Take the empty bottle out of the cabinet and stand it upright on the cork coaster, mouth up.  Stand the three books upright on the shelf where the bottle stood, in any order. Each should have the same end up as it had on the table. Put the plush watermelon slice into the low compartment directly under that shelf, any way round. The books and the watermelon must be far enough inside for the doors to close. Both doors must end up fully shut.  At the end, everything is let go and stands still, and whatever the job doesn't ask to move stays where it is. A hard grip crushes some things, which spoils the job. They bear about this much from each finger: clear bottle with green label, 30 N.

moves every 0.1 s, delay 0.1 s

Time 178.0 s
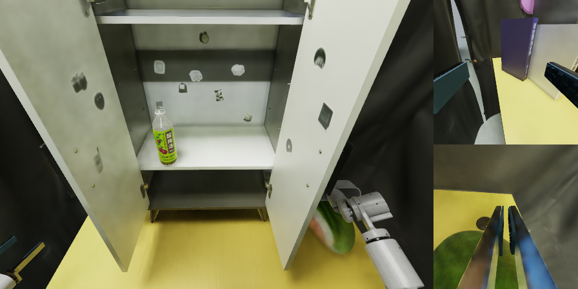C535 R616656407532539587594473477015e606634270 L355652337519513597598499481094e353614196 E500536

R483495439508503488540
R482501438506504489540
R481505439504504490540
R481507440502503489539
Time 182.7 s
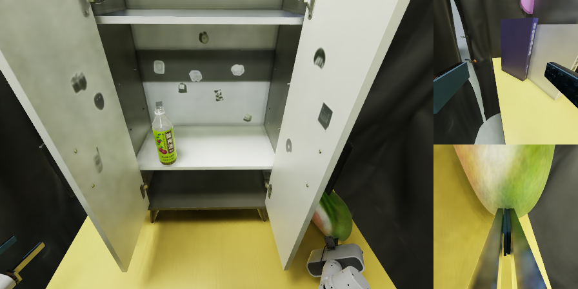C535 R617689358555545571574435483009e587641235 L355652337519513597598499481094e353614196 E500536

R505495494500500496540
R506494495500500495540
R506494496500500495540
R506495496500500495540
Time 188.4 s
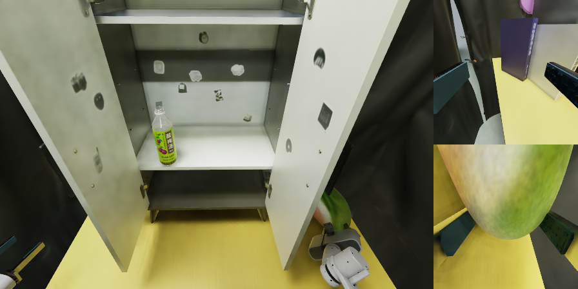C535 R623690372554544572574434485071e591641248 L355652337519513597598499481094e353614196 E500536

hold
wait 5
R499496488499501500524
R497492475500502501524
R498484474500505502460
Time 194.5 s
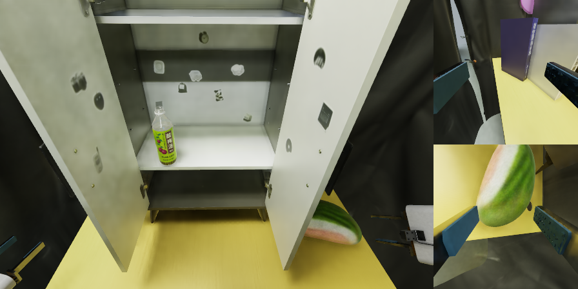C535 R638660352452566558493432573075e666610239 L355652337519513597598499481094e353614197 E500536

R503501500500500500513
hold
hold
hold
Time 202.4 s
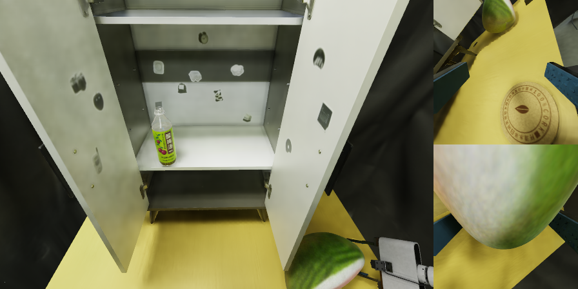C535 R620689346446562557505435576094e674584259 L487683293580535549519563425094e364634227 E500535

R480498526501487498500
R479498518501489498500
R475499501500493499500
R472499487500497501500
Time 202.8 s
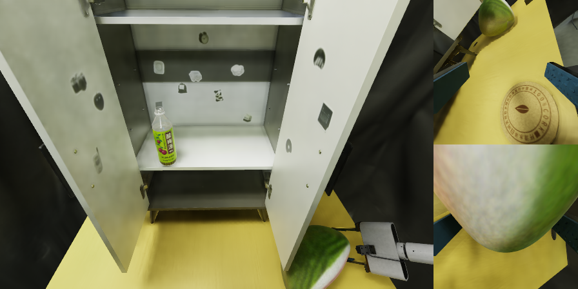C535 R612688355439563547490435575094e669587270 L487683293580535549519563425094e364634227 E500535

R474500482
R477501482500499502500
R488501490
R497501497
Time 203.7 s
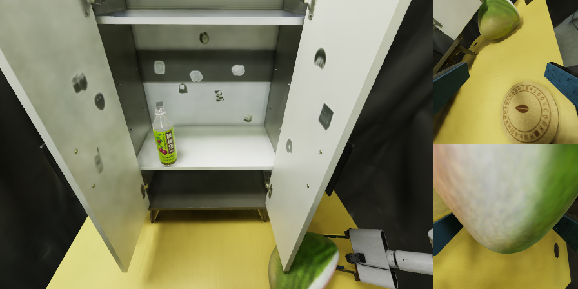C535 R599688347435562544489434575094e670587268 L487683293580535549519563425094e364634227 E500535

R481501483500499502500
R486501478500502502500
R492501475499505502500
R497501473499507502500
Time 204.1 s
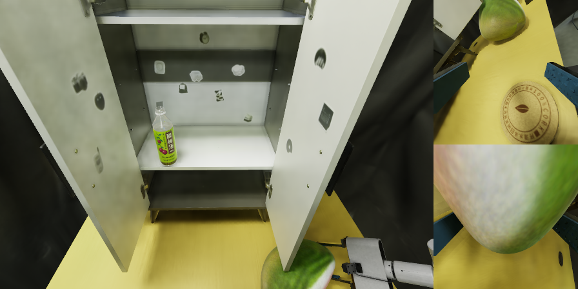C535 R592688339434560544491435575094e671588265 L487683293580535549519563425094e364634227 E500535

R499501473500508501500
R499502471499509501500
R499502471499509502500
R498502471499509502500
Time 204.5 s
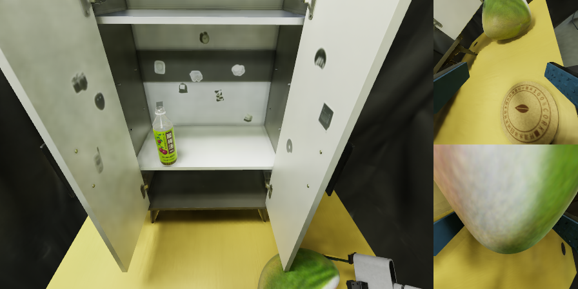C535 R591688326438558554503434575094e674590252 L487683293580535549519563425094e364634227 E500535

R496504471498508502500
R492503472499507503500
R489503473500505504500
R487503475500503505500
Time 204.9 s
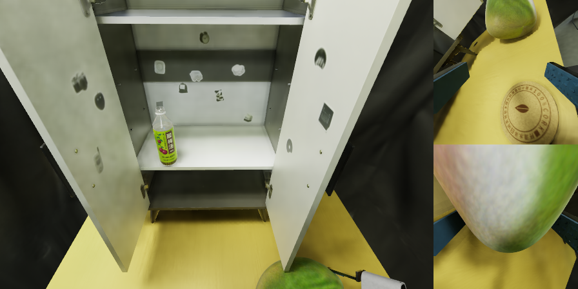C535 R589689316442556560513434574094e673595237 L487683293580535549519563425094e364634227 E500535

R485503479500502505500
R487502485500502504500
R490501488500501504500
R495500494
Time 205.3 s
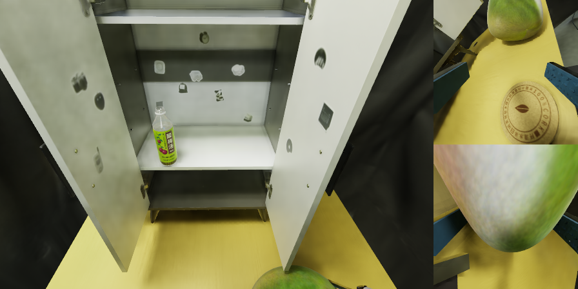C535 R584689309441553561518435574094e671599228 L487683293580535549519563425094e364634227 E500536

R499500498
hold
hold
hold
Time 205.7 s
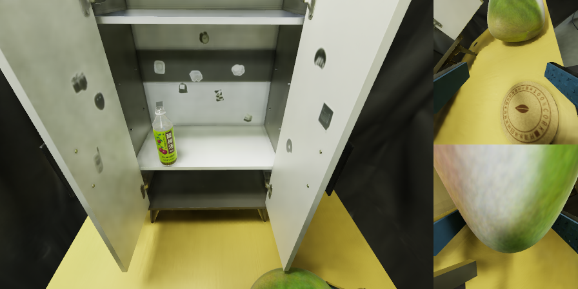C535 R583689308439551561520435574094e669601226 L487683293580535549519563425094e364634227 E500536

R495500496501500501500
R491501492501500503500
R486501487501501505500
R483500485502501505500
R482501485502500506500
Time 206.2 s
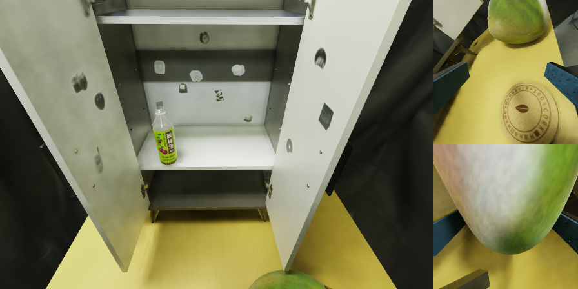C535 R579689305438547562523435572094e666604221 L487683293580535549519563425094e364634227 E500536

R480501485502500507500
R480501485503500506500
R480501485503501506500
R481501487503501506500
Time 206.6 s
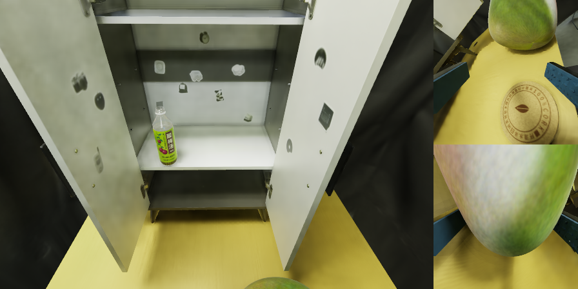C535 R571689298434539564529435570094e660609213 L487683293580535549519563425094e364634227 E500536

R483501490503500506500e487510495
R487500492502500504500e492507500
R490500495501500504500
R495500497
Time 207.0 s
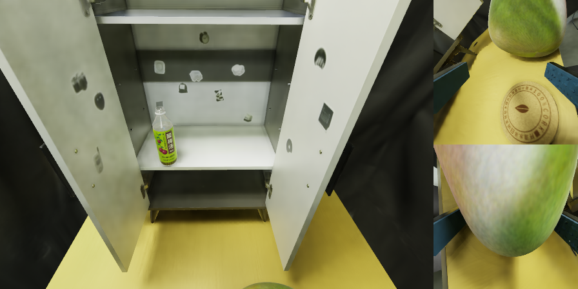C535 R565690294431532565534434567094e654613210 L487683293580535549519563425094e364634227 E500535

hold
hold
hold
L505505491499501500500
L511510483
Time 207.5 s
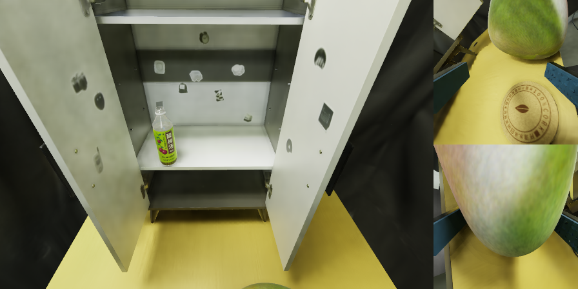C535 R564690293431530565535435567094e653614209 L488683293580535549519563425094e364634227 E500535

L517513480498502500500
L520515479497502499500
L519510489498502498500
L519505498500503498500e512506515
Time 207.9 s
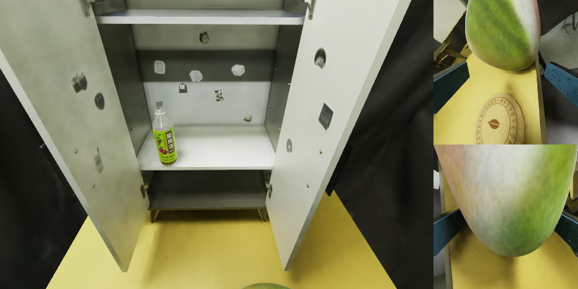C535 R564690293431530565535435567094e653614209 L495688284582536545517560422094e368636228 E500535

L518503505e515506510
L518502506501501499500
L515501505
L511500505
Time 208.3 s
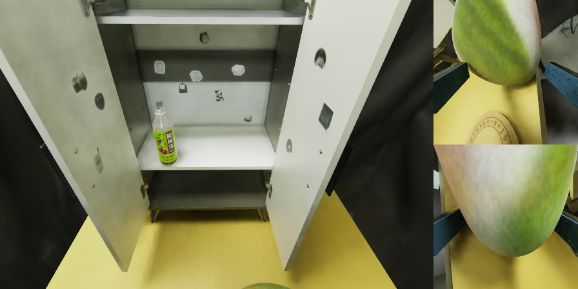C535 R564690293431530565535435567094e653614209 L503690286584533543517560421094e374639233 E500535

L505500502
Le503501494
Le502500494
hold
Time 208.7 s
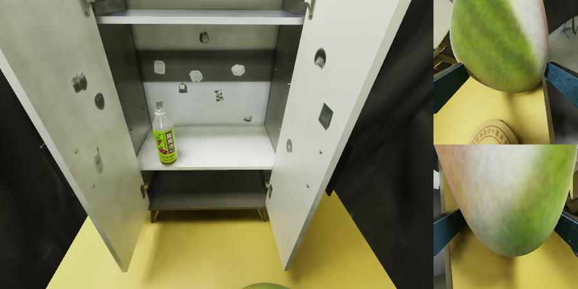C535 R564690293431530565535435567094e653614209 L504690287584534544517560422094e376640233 E500535

hold
hold
hold
hold
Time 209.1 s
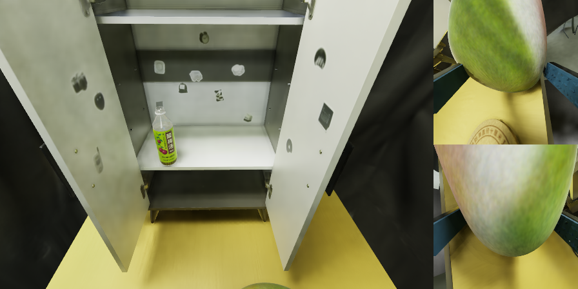C535 R564690293431530565535435567094e653614209 L505690287584534543517560422094e377640233 E500535

L500500501
R499500500 L501501501
R498500500 L503502501
R498500500 L504502502
L503501502
R499501500 L503500501
R497500500 L503500500
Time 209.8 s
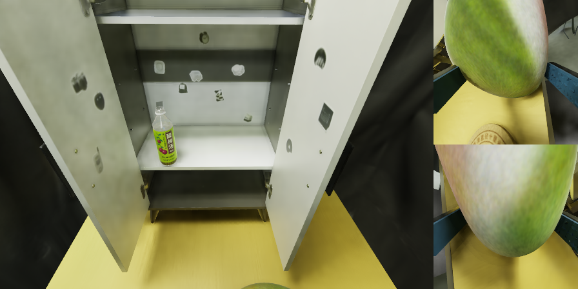C535 R563690293431530565535435567094e653614209 L506690287584533543517560422094e378640233 E500535

R497500500 L503500500
L503500501
L502500501
R499500500
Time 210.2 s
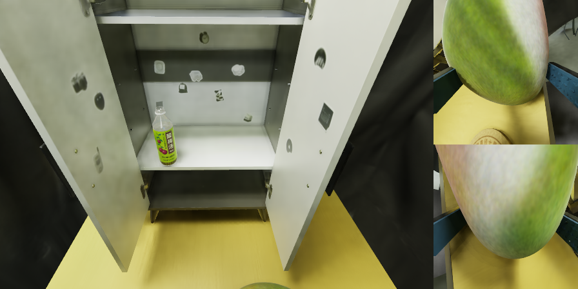C535 R563690293431530565535435567094e653615209 L507690287584533543517559421094e379640233 E500535

hold
R499500500 L501500500
R499500500
R499500500
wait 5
L501500500
hold
hold
hold
R495498501502500499500 L498498501503500500500
R491496502503500498500 L495496501505500499500
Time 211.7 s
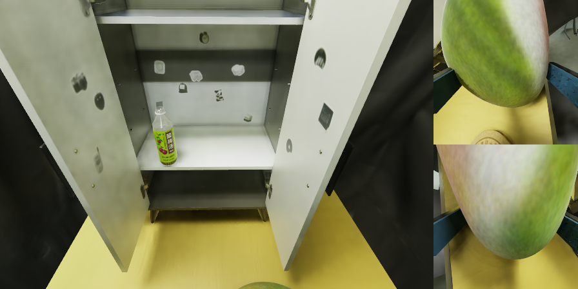C535 R562690294431530566534434566094e651615209 L507690288584533544518560422094e379640233 E500535

R489494504504501499500 L491494501506500500500
R489494505505501499500 L489493503507499501500e494498488
R492495503504501499500 L494496501504499500500e498499488
R492495503504501499500 L494496500504499500500
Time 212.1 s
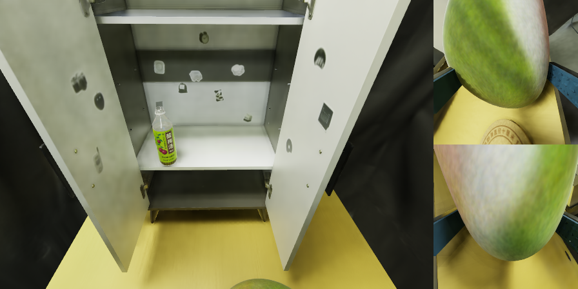C535 R558688295432528568534430563095e648617207 L504689289583530547517567428094e376640232 E500535

R490495505504501499500 L492494502505498501500
R489494505504501499500 L492495502505498501500
R492496504503501499500 L494497501503499501500
R492496504502501500500 L494497502503499501500
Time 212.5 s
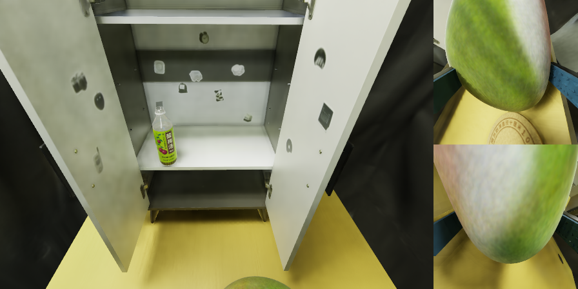C535 R555686297434525570533426558095e644619204 L501686290582527551518571432094e376639228 E500535

R492496504503501500500e495504502 L494496502503498501500
R493496504503501499500 L495497501503498501500
R493496504 L496497501503499501500
R493497503502501500500 L496497502503499501500
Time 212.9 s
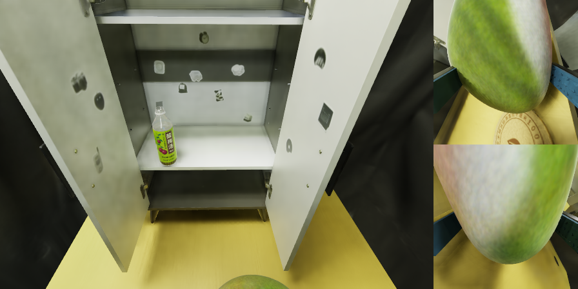C535 R551685298435524572533423555095e641621204 L498685290580526554518575437094e375638225 E500535

R494498503 L497497502
R495498503501501500500 L497498501501499501500
R495498502502501500500 L497498501502498501500
R495498502 L499499501
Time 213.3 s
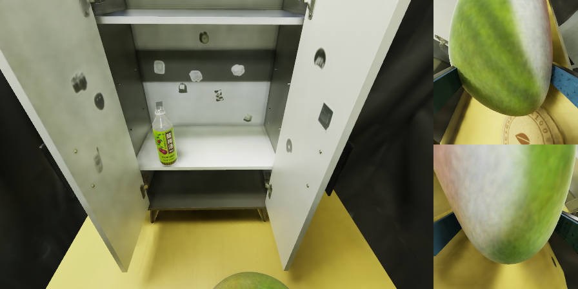C535 R549684299436522574533421552095e639622203 L497684291578526557519577440094e375638223 E500535

R496498502 L499499501501499500500e500500500
R496498502501500499500 L498499501502499501500
R496498502 L498499501
R497499502 L499499501
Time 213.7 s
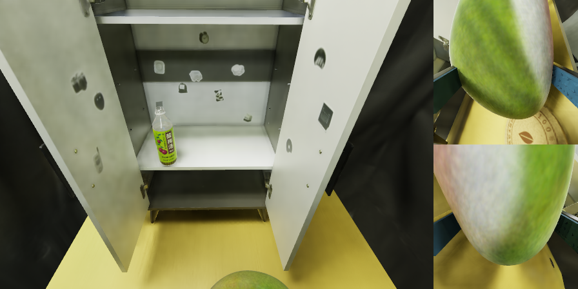C535 R548684300436521574533421551095e637623203 L497683292577525558518579442094e375638221 E500535

R497499502501501500500 L499499501501499501500
R497499502
R497498501e499502503 L499499500
R497498501501500500500 L499499501501499500500
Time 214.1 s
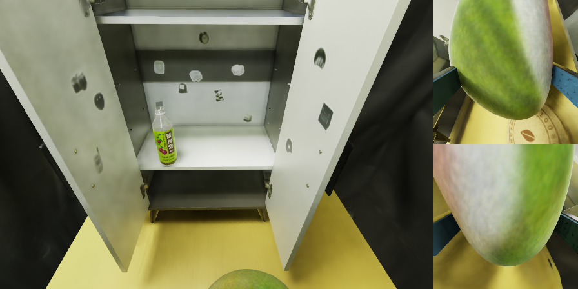C535 R547683300437521575533420550095e636624202 L496683292577525559518580442094e376638220 E500535

R496499502 L499500501
R496499502 L499500501501499501500
R497499502501501500500 L499499501
R497499501 L499499501500499501500
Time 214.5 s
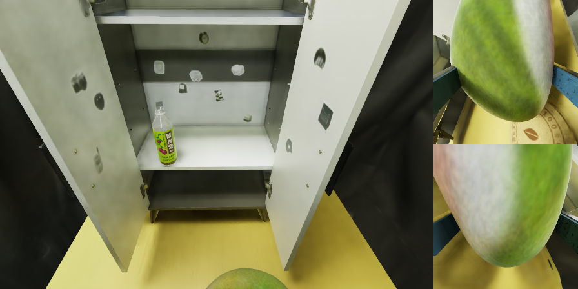C535 R545683301437520575533419549095e635624203 L495682293575525561519581444094e377638219 E500536

R497498501
R498499501 L499500500500499500500e500500501
R498499501
L501500500
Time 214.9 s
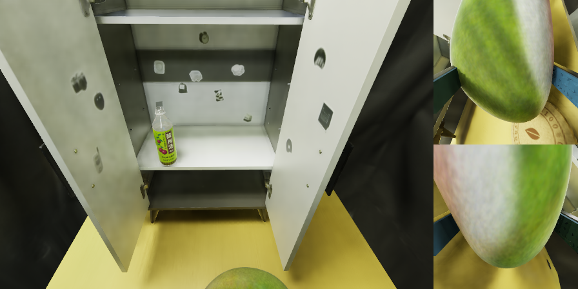C535 R545683301438520576533419548095e634625202 L495682293575525562519581445094e377638217 E500535

hold
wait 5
R494498502502501500500 L495498502502500500500
R488497505503501499500 L490497504503500500500
R481495509503502500500 L482495507504499501500
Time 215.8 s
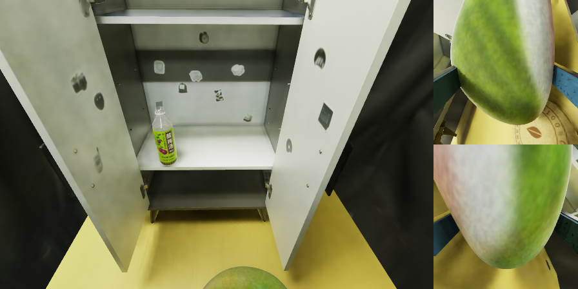C535 R542682302438519577533418547095e630626202 L493681294574523563520582446094e375637218 E500536

R477493511504502500500 L476493510505498502500
R472492515504503500500 L472493513506497503500
R470493517505503499500 L470493514506496504500
R471493519505504500500 L471493516506493505500
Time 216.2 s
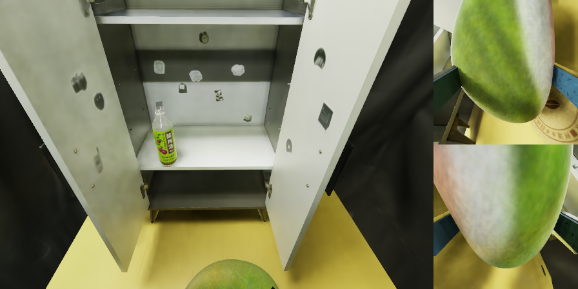C535 R532680307441515579534415541095e620630202 L483679299571522567518586453094e370635218 E500536

R472493521505505500500 L471494518505491505500
R475495522504504500500 L475496519504489505500e508497479
R479497522503504500500 L479498519503488506500e517499477
R483498521503505500500 L482499518502487505500
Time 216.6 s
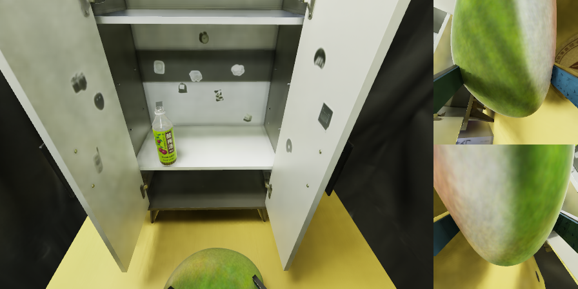C535 R521678315446510583535412533095e604634204 L472677306559522578515592463094e372633210 E500536

R485500520502504500500 L485500517502487504500
R487499522502504500500 L487500520501487504500
R488499523502504499500 L487499521500488505500
R489497525501504500500 L488498523500487504500
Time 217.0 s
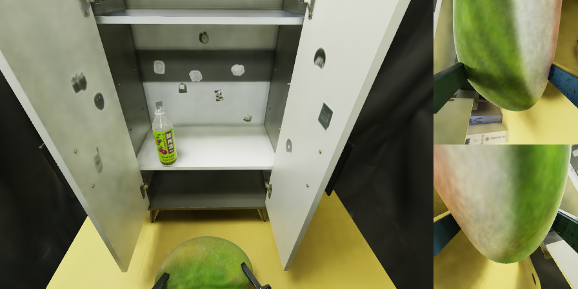C535 R514677324451507587537411528095e591636209 L466676314542523588514594468094e386634200 E500536

R490497526500504500500 L490498524500486504500
R492497528500504500500 L492497527500486504500
R493496530500504499500 L492496529499486503500
R494494532499504499500 L494494531498487503500
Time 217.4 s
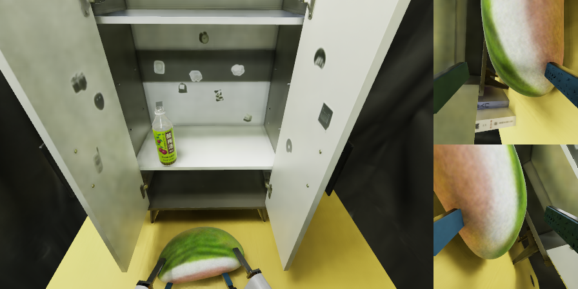C535 R510676335456506590538411525095e582637215 L461674326522525594514595472094e407633196 E500536

R496493532499504500500 L495493532498489503500e547498513
R497494525499503500500 L496494526499492502500e527501516
R498495516499503500500 L497495519499495500500
R498496514 L498495517
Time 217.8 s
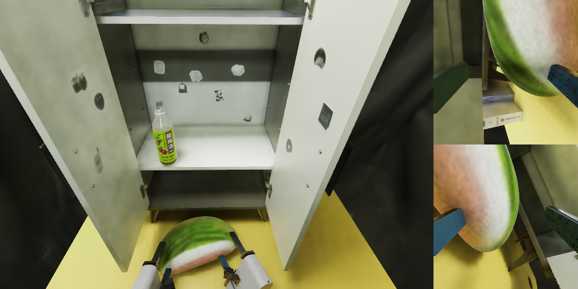C535 R508673347461507592539411524095e575637222 L459672337507529596513595471094e424632200 E500535

R498496514500503500500e494500510 L498494517500498500500e506504513
R499496512 L498495514e499506513
R500496509499502500500 L498497512500499500500
R500498504 L499498506
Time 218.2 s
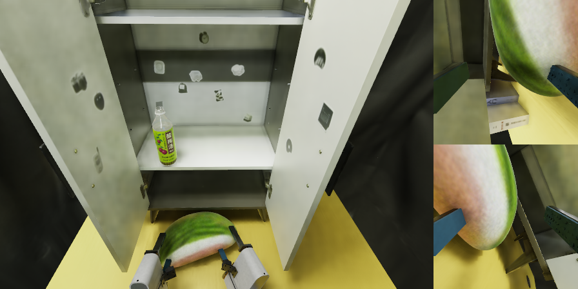C535 R508672352464508593539411523095e573636225 L458670343505529596513595471094e428633204 E500535

L500499502
Le496502502
Le495502502
hold
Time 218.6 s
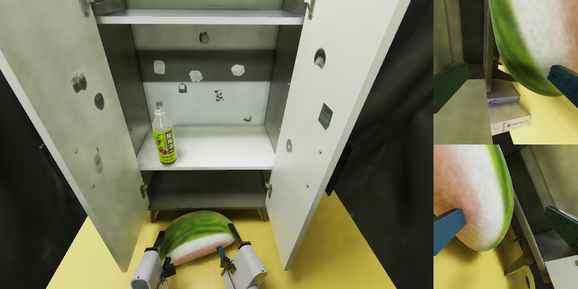C535 R507671352465508593539411523095e572636226 L457670344504529596513595471094e428633205 E500535

hold
hold
R503510500497497498500 L498509493496497498500
R507519499493495495500 L496517487492495496500
R510524504489495491500 L495523487489494493500
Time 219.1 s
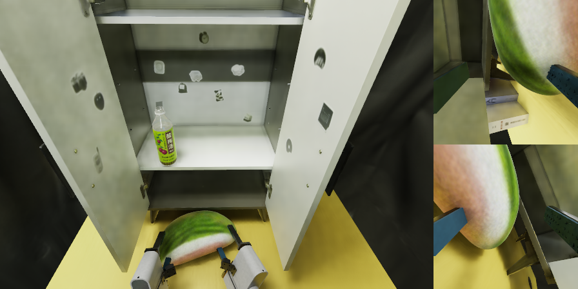C535 R508674352463513592536411527095e574637227 L457672343503532595515593468094e429633205 E500535

R511527508486496489500 L493526491487494492500
R510523515486500489500 L492525499487494492500e495507513
R509519521486502490500 L492522506487494491500e495510520
R504511525488505493500 L491516511488495492500
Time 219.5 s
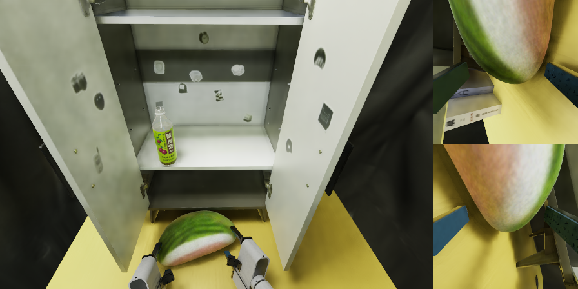C535 R513685357464537586521414546095e579639232 L454684340499550587528583452094e430633207 E500535

R501505526492507495500 L490512514490496493500
R494503518495506497500 L498508514493497495500e487512528
R490502511496504499500 L506506514496498497500e483513529
R488501505 L508504511
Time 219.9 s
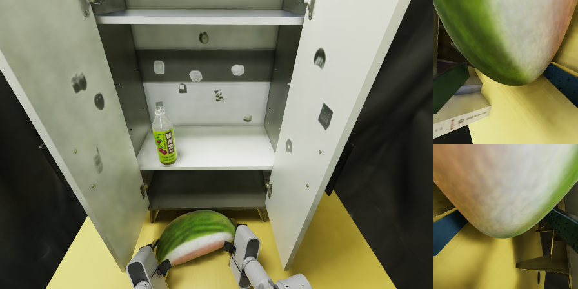C535 R511688366474549583520418554095e566635239 L452688346499561580538574444094e428637217 E500535

R488500501 L509502507499500499500
R494500500 L506501504e492504511
L502500501e490504508
hold
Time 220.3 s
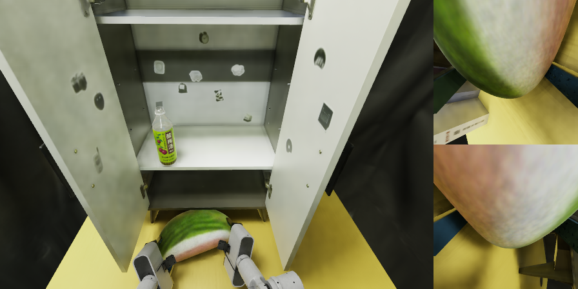C535 R508688366474550583520419555095e561633240 L454689348500561579539573444094e426639222 E500535

hold
hold
R500500501499500498500 L500502500497500500500
R500501502497500496500 L499504501494500500500
R500501502496499494500 L498504502492500499500e486506523
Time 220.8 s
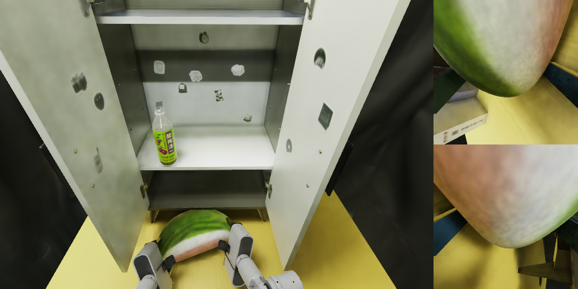C535 R509688366476552582518419556095e560632241 L454690348500564576539570441094e424640225 E500535

R499501502495498493500 L497504502491500499500e480508529
R499500502496499495500e506502514 L496503503492500499500
R500500503497499496500e512504514 L498502502494501499500
R502501502499498496500 L500502501497501500500e490502513
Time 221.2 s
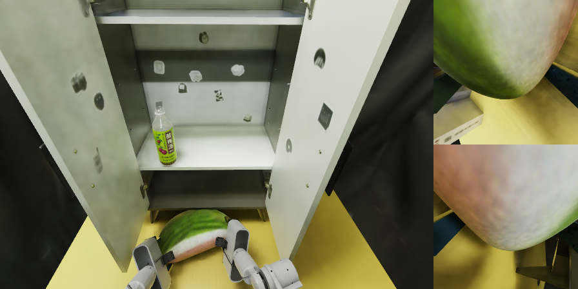C535 R508688368478558579511421561095e559631245 L453691349501573569540563433094e420641233 E500535

Le490502509
R501500500500500500495 L500500500499501501495
R500500500500500500495 L501500499499500500495
R500500500500500499491 L500500499500500500491
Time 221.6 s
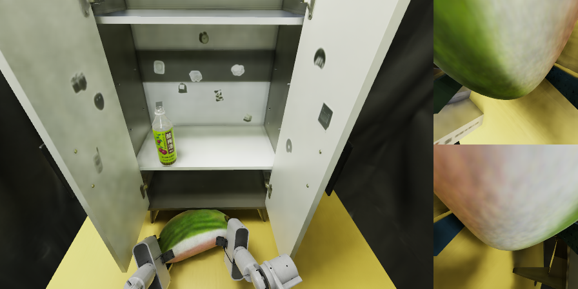C535 R508688368478558579511421561091e560632246 L452691349501573568540562433091e418642235 E500535

R500500500500500500491 L500500499500500500491
R500500500499500500491 L500500500499500500491
R500500500499500500493 L501500500499500500493
R500500500500500500495
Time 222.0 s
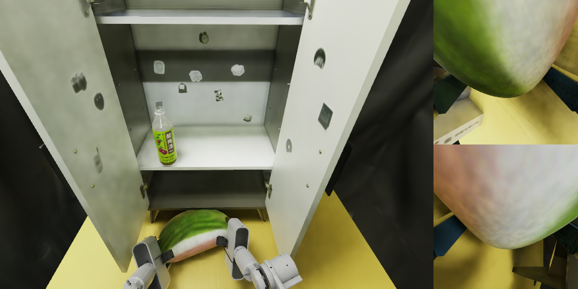C535 R509688368479558578510421561083e561632246 L452691349501573568541562433081e418642235 E500535

hold
hold
hold
R500500500500500500506
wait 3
R500500500500500500490 L500500500500500500493
L500500500500500500493
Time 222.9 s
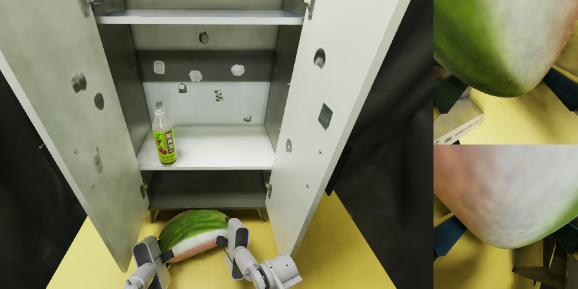C535 R509688368479558579510421561081e561632246 L452691349500573568541562433079e418642236 E500535

R500500500500500500487 L500500500500501500487
R500500500500500500487 L500500500500501500493
R500500500500500500489 L500500500500500500490
R500500500500500500490 L501500500500500500493
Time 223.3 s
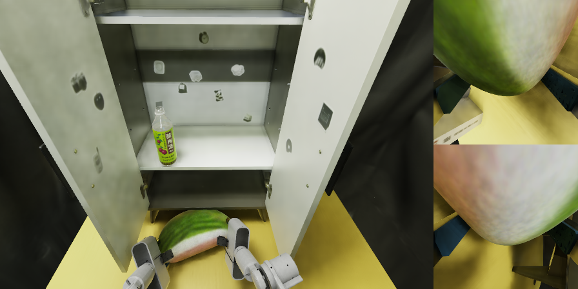C535 R509688369479558579510421561077e561632246 L452691349501573568541562433076e418642236 E500535

R500500500500500500493 L501500500501501500493
R500500500500500500493
hold
hold
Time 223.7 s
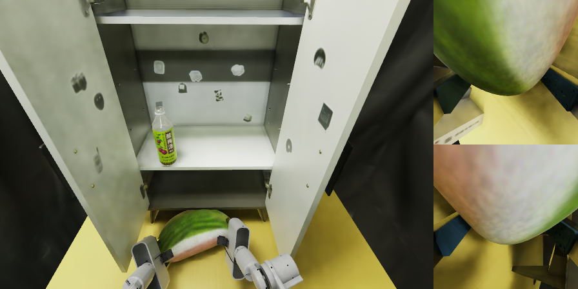C535 R509688369479558579510421561076e561632246 L452691349501573568541562433076e418642235 E500535

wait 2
R500499496 L501498497
R501498492 L502496494
R502497488 L503496491e485503503
R502495486500501500490e513506491 L503494488e480503505
